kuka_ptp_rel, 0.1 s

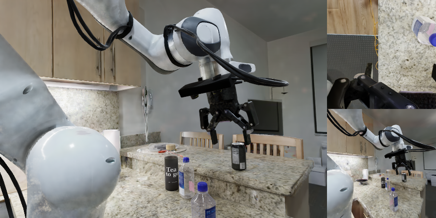R joints -7 -39 -8 -150 -8 120 -7, 370 -113 189, 14 -9 -99, 3 100 -8, 87. Camera -112 -338 274, 72 70 3, 70 -72 -3

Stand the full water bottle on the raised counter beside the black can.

PTP_REL {A1 0.83, A2 -0.95, A3 0.79, A4 -1.78, A5 0.84, A6 1.53, A7 0.98}
